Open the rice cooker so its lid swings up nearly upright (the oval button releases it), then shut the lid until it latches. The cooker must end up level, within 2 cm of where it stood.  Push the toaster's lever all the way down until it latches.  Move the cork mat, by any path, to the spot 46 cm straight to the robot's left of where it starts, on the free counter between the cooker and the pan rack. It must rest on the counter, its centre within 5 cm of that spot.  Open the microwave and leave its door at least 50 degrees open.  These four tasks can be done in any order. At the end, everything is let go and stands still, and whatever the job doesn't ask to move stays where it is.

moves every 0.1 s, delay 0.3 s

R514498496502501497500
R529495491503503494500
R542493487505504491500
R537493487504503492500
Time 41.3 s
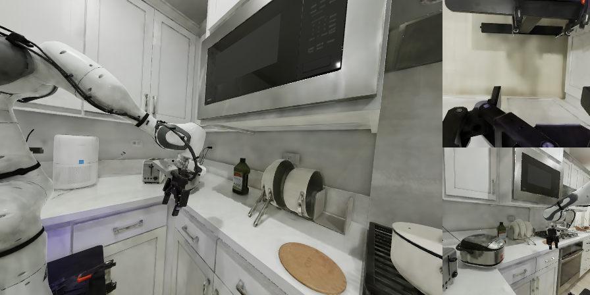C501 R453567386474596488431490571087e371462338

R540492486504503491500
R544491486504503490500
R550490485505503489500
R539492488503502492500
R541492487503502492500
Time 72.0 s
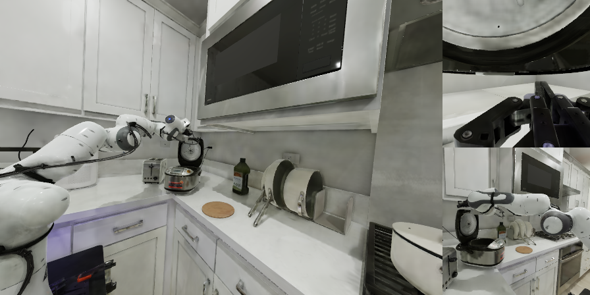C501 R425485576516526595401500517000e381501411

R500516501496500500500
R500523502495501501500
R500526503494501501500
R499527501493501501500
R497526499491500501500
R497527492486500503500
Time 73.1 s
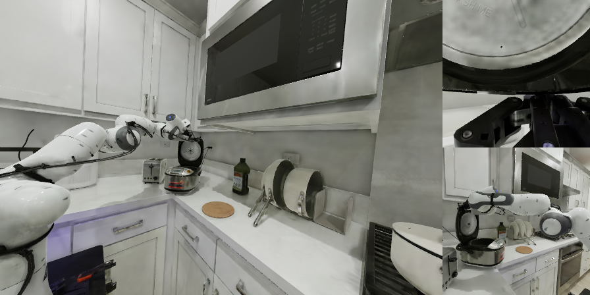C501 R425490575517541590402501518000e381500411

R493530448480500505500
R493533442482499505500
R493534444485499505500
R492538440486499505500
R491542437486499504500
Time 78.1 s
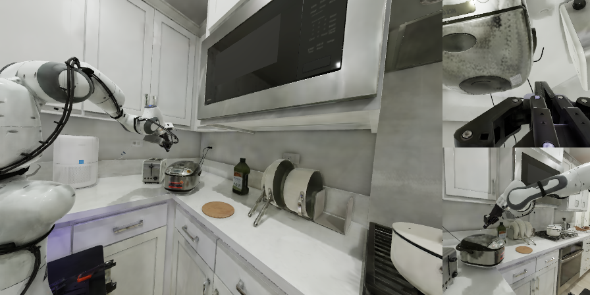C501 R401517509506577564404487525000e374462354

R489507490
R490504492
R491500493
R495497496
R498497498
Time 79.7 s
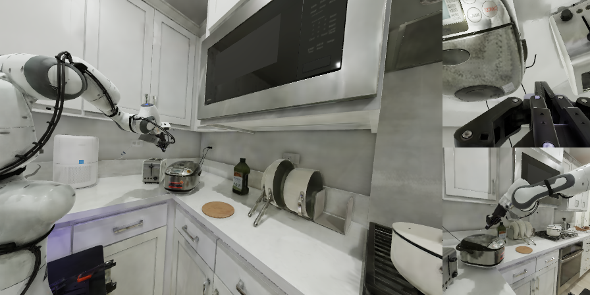C501 R398519505504577563404486524000e374462348

R501499501
R501498501
R500498501
R500498501
R491503508501506505500
R481508514501512510500
R473513521502517515500
R469516524502520517500
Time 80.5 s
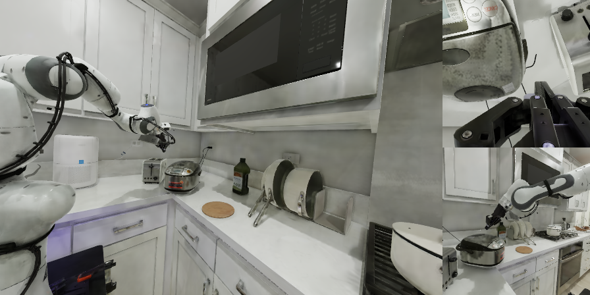C501 R398519505504577563404486524000e374462350

R470517526502522518500
R472517526502522519500
R474516525502522518500
R475515525501522518500
R474514525501523518500
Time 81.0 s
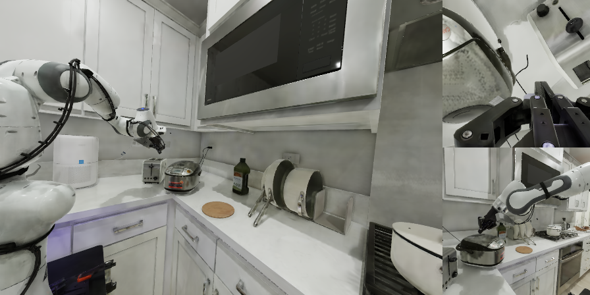C501 R387524512502576565414468540000e372462355

R474514525501523518500
R473514526502523518500
R472515526502522518500
R471515526502522518500
R470514526502522518500
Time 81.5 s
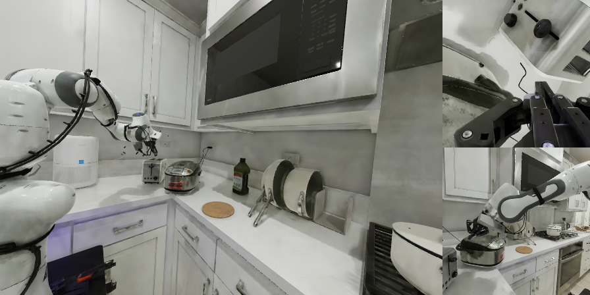C501 R375531521501576565440448561000e369464364

R472516525502521517500
R475519524502520516500
R483526519501515511500
R491531516501509506500
R498535512501506502500
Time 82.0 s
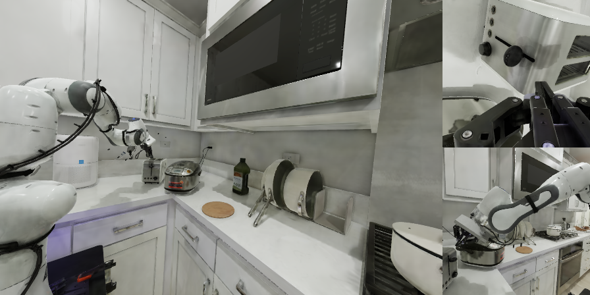C501 R363537529501575567470437571000e367467373

R501537510501504501500
R502532507501503500500
R501527504
R501523501
R501522498
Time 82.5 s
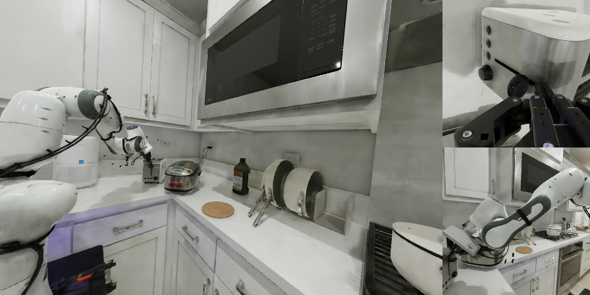C501 R360548534501574567477435572000e365471380

R500529498
R500538498
R500543498
R501545497
R501543497
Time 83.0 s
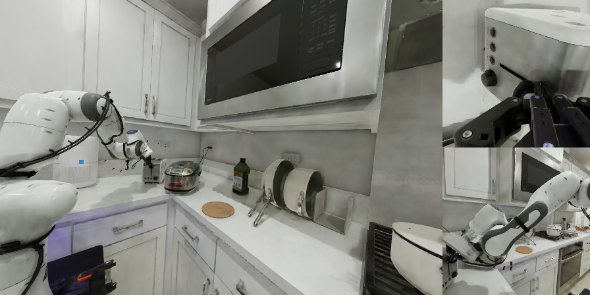C501 R360554535501573568477434571000e364473384

R501541497
R501536496498502500500
R501532496498502500500
R501530496
R501529495
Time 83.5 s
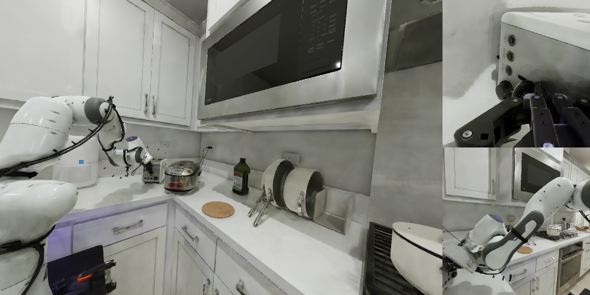C501 R360564535501573569477434571000e363475388

R501528495
R501530495498502501500
R501530495497502501500
R501530495497502500500
R501516494496502500500
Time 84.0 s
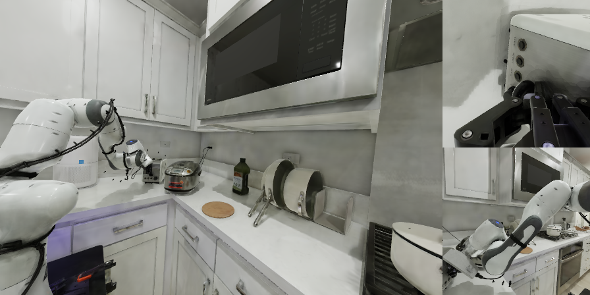C501 R360568535502572569477433570000e362477390

R502501493496502500500
R502487492496502500500
R502473490496502500500
R502455488497502500500
R502442485497502500500
R501434483497501500500
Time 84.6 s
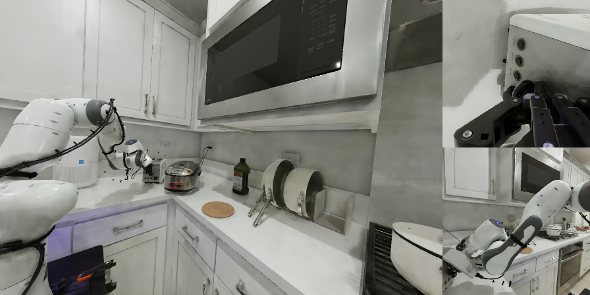C501 R360566535502572569478433571000e363476388

R501431480497501500500
R501432479496500500500
R501435479496500500500
R500456482496500500500
R500477485497500501500
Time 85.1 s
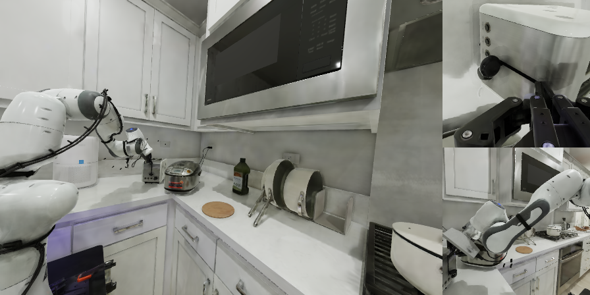C501 R361546534503572570479432571000e364471380

R500495489497500501500
R500504491496501501500
R500506492496501500500
R500505492497501500500
R500503493
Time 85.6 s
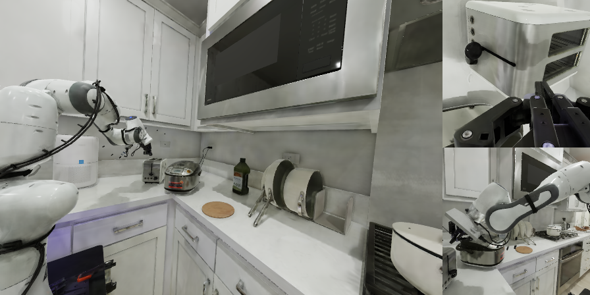C501 R361531531502572569478433571000e366467373

R501501494
R502500495
R501499495
R501498496
R500498497
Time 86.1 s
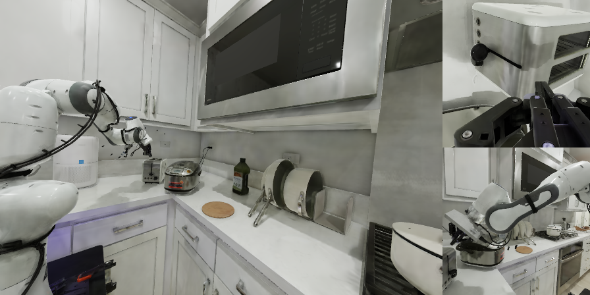C501 R361533530502574567478434572000e366467373

R500499498
hold
hold
hold
hold
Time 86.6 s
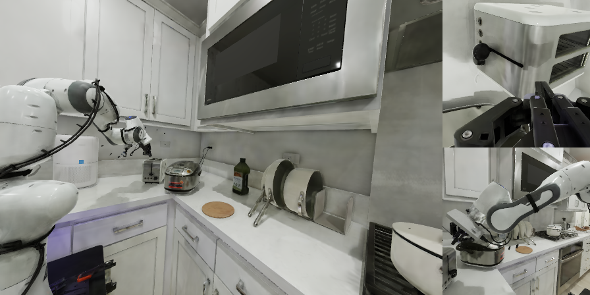C501 R361532529503574567479435573000e366467372

hold
R511495492501502500500
R522489483502504500500
R531484474502506500500
R528485475502505500500
R528485472503506500500
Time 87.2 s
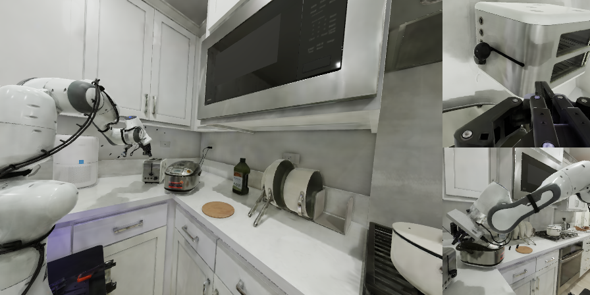C501 R363532528504574567480435573000e367466370

R528485470503506501500
R531485468503507501500
R526488474503505501500
R527487473503505500500
R528486472503506500500
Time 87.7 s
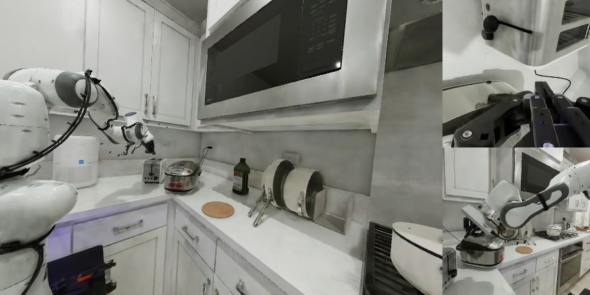C501 R375526519510572569486433572000e370463360

R531484470503507501500
R525487476503505501500
R526487474503505501500
R528486473503506501500
R532485470503507500500
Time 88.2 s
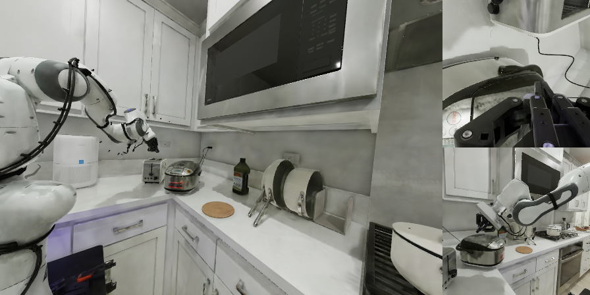C501 R386520509516569570491430571000e372462350

R526487475502505500500
R526487474502505500500
R526486473503506501500
R531485470503507501500
R525487475502506501500
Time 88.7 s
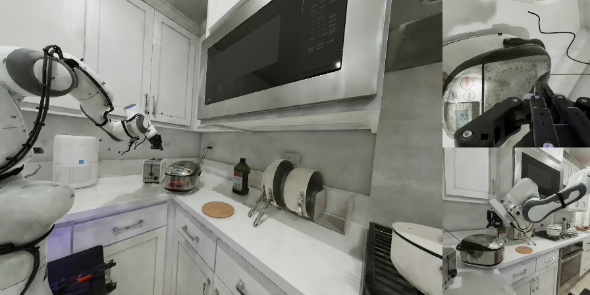C501 R397515500521567571496428569000e373462340

R525487474502505500500
R526486474503506500500
R531484471503507500500
R525487476502505501500
R525487475502505501500
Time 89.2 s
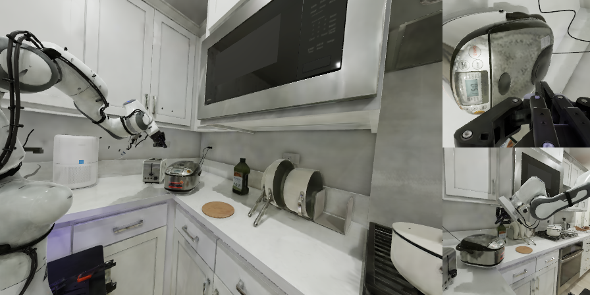C501 R407510491527565571502426567000e373462331

R526486474503506501500
R531485472503506500500
R526488477502505500500
R527488475502505500500
R528488474503506500500
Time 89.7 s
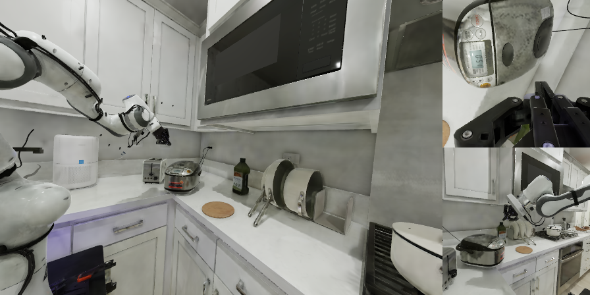C501 R418505481533562571507424564000e371464323

R532486470503506500500
R526489476502505500500
R527488474503505501500
R528488473503505500500
R532487470503505500500
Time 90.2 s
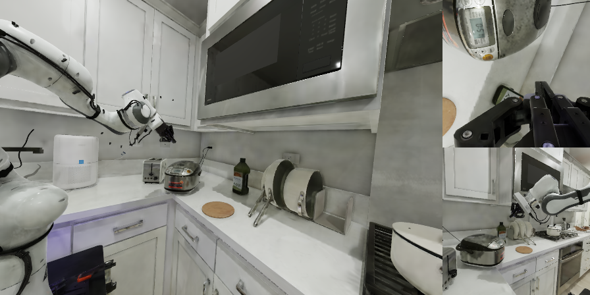C501 R429500471539560569512422561000e369466316

R526490476502504500500
R526490474502503499500
R528489473503502498500
R532488469503502497500
R527490475503501497500
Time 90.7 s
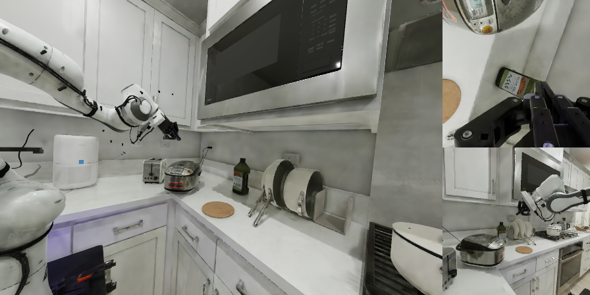C501 R439496461545558568518419557000e366468310

R526489475504501497500
R527489474504500497500
R531487471505501497500
R526489477505500497500
R527488476505500496500
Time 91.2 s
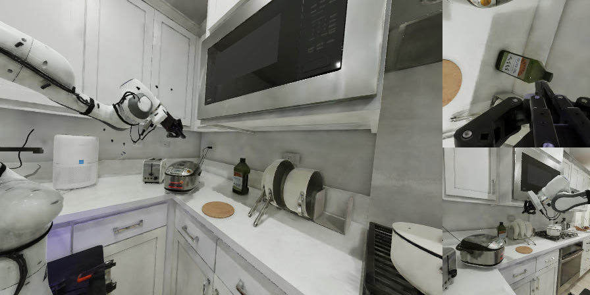C501 R448493451549555567519418554000e364471305

R528489475505500496500
R532488471506501496500
R527490477505500496500
R527489476505500496500
R528489474505501496500
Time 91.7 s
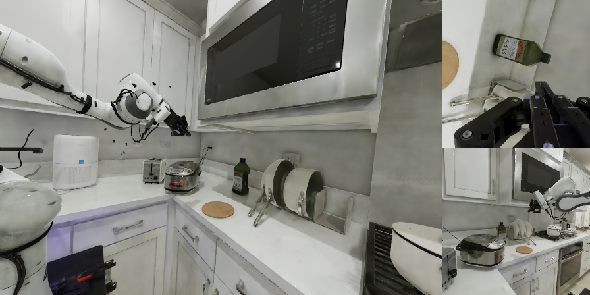C501 R458489440553552567519415549000e362473300

R532488470506501496500
R527490476505501496500
R528489475505501496500
R529489474505501496500
R533488470505501496500
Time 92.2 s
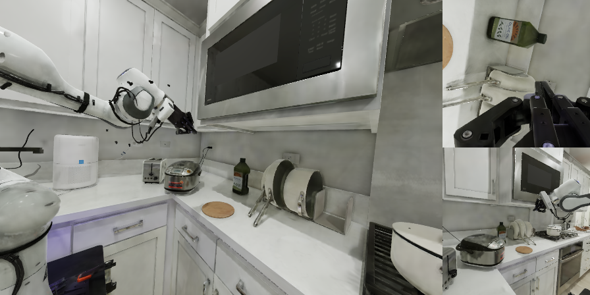C501 R469486428557546567519412544000e361476296

R528489476505501496500
R530488474505501496500
R532486473505502496500
R536485469505502495500
R531486475504502496500
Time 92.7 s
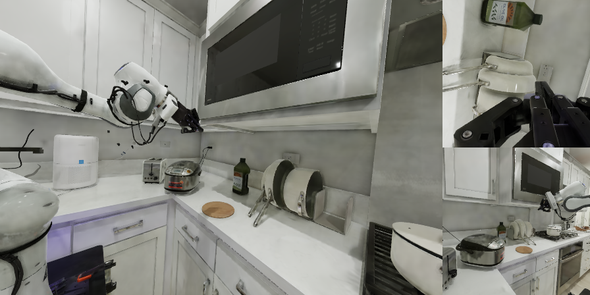C501 R477484417561542567519410539000e360479293

R533485474505502496500
R535484473505502496500
R539483469505503495500
R533485475505502496500
R534484475505502496500
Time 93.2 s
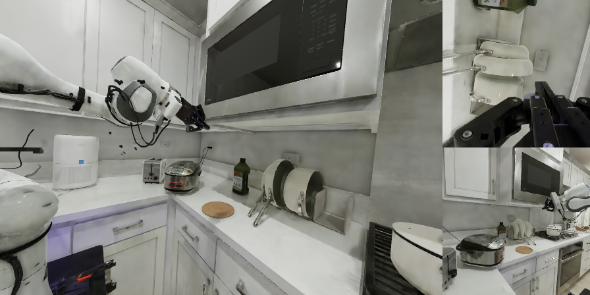C501 R486481406565538566518408534000e361481290

R535484474505502496500
R539482470505502496500
R533484477505501496500
R534484477505501496500
R536483475505501496500
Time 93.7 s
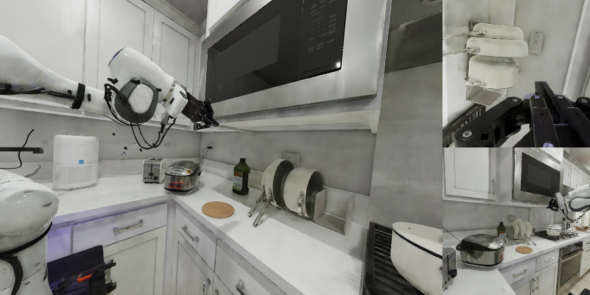C501 R496478394569533564518406529000e362482288

R540482471506502495500
R534484477505502495500
R535484476505502495500
R536484474505502496500
R540482470505502495500
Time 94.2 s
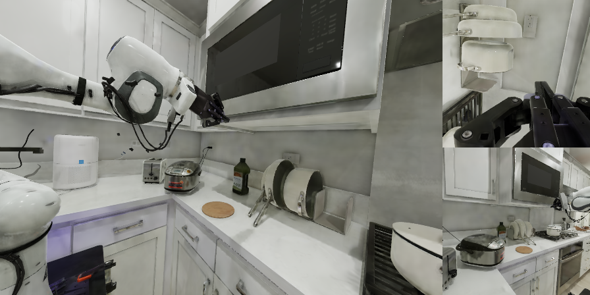C501 R506475383572528563516404524000e365484286

R535484475504502496500
R536483474505502495500
R537483473505502495500
R541482469505503495500
R536484475504502495500
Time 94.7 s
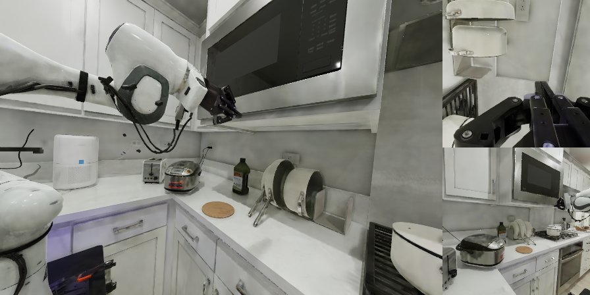C501 R515472373575524561515403519000e369486284

R537481475504503495500
R538477475505503495500
R542474472505504494500
R537477477504503495500
R543467476505501493500
